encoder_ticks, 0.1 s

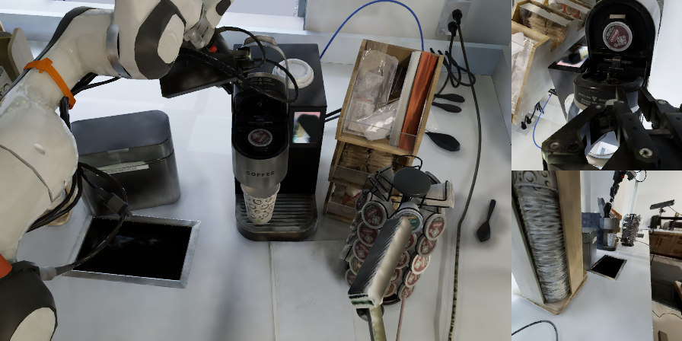R joints -7 13 -13 -75 -11 114 -22, 678 -276 418, 34 -34 -87, -2 93 -37, 21. Camera -86 -388 1039, 66 6 -75, 9 -100 0
1968,2198,1905,1199,1918,3344,1798,21

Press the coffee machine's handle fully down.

2038,2143,1901,1093,1723,3448,1961,3
